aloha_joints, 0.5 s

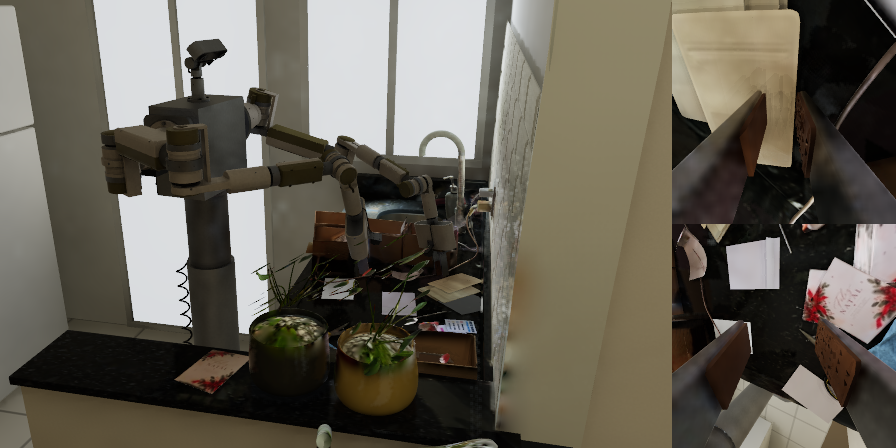R joints 0 61 -77 -75 -71 -150, 583 -166 210, 3 40 -91, 28 -88 -38, 49. L joints 15 83 -39 -77 63 90, 728 227 36, 25 -7 -97, -79 56 -25, 21. Camera 1034 -1614 872, -32 88 -34, 94 34 0
[0.261, 1.455, -0.677, -1.341, 1.104, 1.564, 0.25, 0.000, 1.067, -1.352, -1.309, -1.240, -2.617, 0.58]

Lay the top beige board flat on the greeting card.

[0.271, 1.461, -0.665, -1.336, 1.096, 1.567, 0.25, 0.000, 1.067, -1.352, -1.309, -1.240, -2.617, 0.60]
